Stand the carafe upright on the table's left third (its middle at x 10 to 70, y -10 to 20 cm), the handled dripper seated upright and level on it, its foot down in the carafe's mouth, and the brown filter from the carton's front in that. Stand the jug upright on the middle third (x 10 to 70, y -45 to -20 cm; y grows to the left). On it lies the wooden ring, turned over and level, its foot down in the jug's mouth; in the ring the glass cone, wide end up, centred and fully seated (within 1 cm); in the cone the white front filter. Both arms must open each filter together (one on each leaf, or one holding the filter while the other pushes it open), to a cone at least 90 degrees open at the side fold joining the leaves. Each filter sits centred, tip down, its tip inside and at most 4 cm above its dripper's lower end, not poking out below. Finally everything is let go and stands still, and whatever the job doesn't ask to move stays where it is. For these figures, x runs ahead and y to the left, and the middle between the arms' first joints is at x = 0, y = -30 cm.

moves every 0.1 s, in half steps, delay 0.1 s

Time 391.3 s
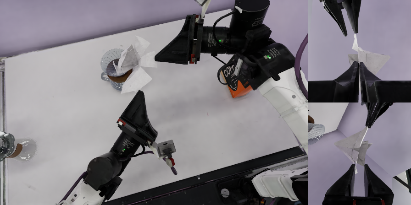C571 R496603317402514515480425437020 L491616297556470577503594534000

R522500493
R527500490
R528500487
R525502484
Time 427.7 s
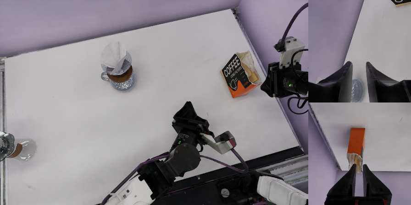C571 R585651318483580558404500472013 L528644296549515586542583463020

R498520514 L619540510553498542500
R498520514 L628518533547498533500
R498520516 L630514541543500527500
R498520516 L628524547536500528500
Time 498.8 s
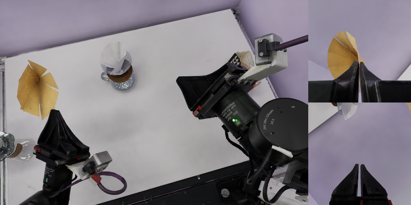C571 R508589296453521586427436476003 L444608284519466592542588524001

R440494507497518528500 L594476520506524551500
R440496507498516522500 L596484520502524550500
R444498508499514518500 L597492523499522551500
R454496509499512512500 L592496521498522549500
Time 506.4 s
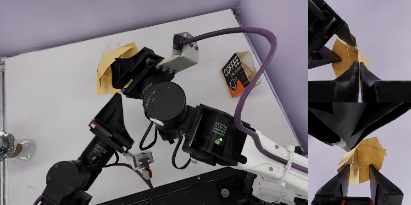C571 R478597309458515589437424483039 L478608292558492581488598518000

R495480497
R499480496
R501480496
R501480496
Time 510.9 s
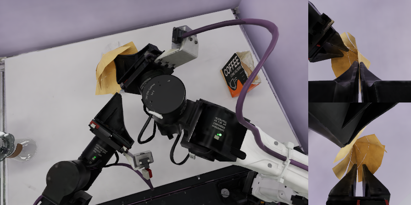C571 R477595311458515590437424483010 L478608292558492581488598518000

hold
hold
hold
R497498497500500502518
R495494495500500502518
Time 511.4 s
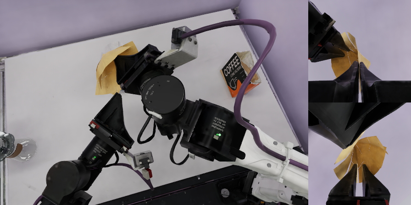C571 R477596311458515590437424483012 L478608292558492581488598518000

R495494497500500502513
R496494499
R496492499
R496492499
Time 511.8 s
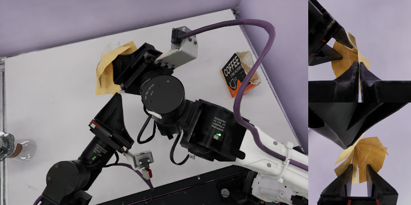C571 R478596311458515590436425483027 L478608292558492581488598518000

R496492499
R496492499
R498490500
R498488500
R500486498
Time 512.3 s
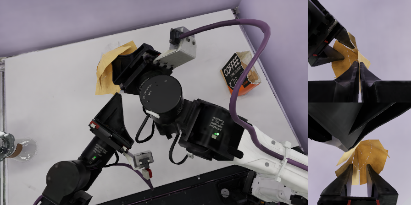C571 R477597311458516589436425483027 L478608292558492581488598518000

R500490498
R500494500
R502496500
R502496500
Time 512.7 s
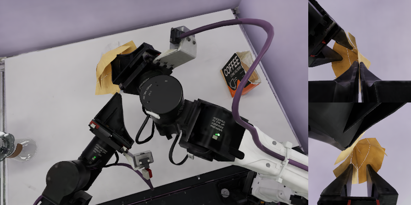C571 R477596311458515590437424483027 L478608292558492581488598518000

R502496500
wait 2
R497494497500500500512
R493492496500500500512
R493494496500500500509
R496496499
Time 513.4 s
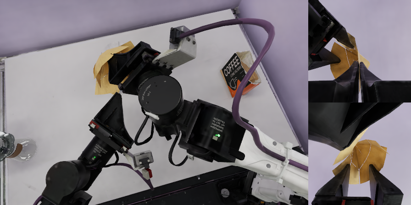C571 R476595310458515590437424483038 L478608292558491581488598519000

hold
hold
L500504500
L500504502
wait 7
R495500497500500500508
R492498492500500500508
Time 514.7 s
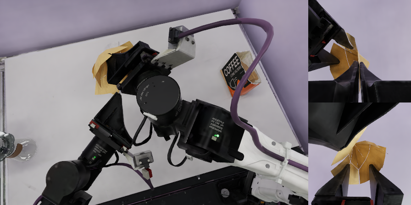C571 R476595310459515590437424484040 L478608292558492581488598519000

R492496492500500500505
R494496492
R497498495
hold
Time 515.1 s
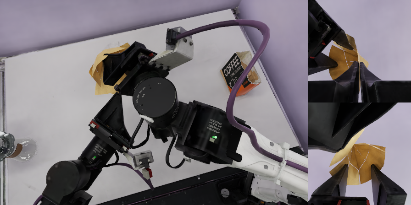C571 R475594310459515590436425484046 L478608292558492581488598518000

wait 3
R497496497500498502507
R495494497500498500507
R494494499500498500505
R494494499
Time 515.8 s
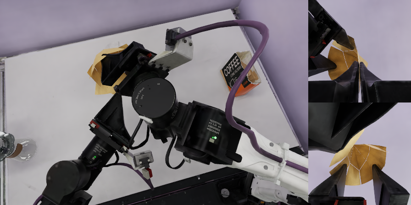C571 R475594309459516590436425484052 L478608292558492581488598518000

R498496500
R498496500
R500496498
R500496498
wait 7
R500498500500500502460
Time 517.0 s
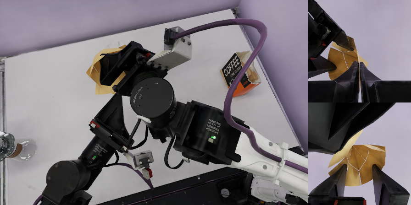C571 R475594309459516590436425484052 L478608292558492581488598518000

R500496500501500502460
R500496500501500502466
R500498500500500502492
hold
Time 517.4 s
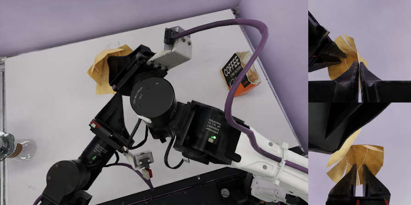C571 R474594309459515590437424484007 L479608292558492581488598518001

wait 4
R511496482
R519490466
R535482453
R553476447
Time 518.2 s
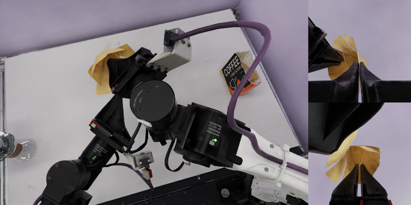C571 R474592307457515589438423483003 L479608292558492581488598518001

R577482456500504492500 L469494492500492485500
R590494461500506485500 L441492487499484473500
R571516479499506481500 L444492484501484473500
R572534492499502471500 L431484480502480468500
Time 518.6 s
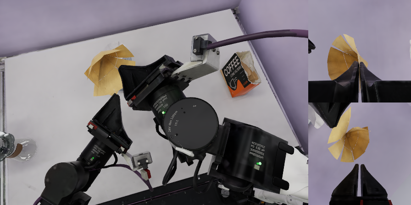C571 R484583298455512588442421480003 L476609291556491582492598516001

R574554502498498458500 L426480481503480464500
R566564507499496454500 L430486484502482468500
R577560507500492451500 L424486483501480465500
R581558504501488449500 L423484478502478461500
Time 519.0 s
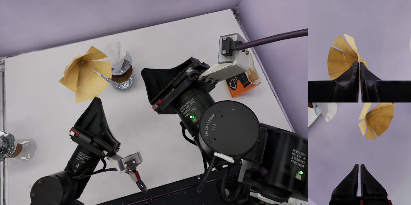C571 R494584297456515588435427480003 L466607289546483587505598517001

R569558503500488452500 L435492481500480467500
R574560502498486450500 L427494479501480465500
R574564500499484446500 L422496480499478463500
R564564502498486450500 L430500484500480467500
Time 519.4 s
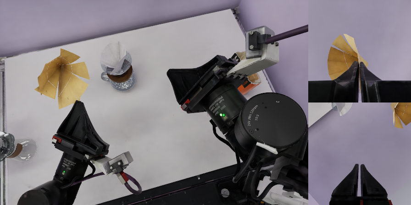C571 R506586298455520587425438475003 L457604287535476591518597519001

R570564499499486448500 L429498480501480463500
R573562498497484448500 L427502479500480461500
R564560500498486452500 L435506481498482467500
R570560499496484450500 L430506476499480465500
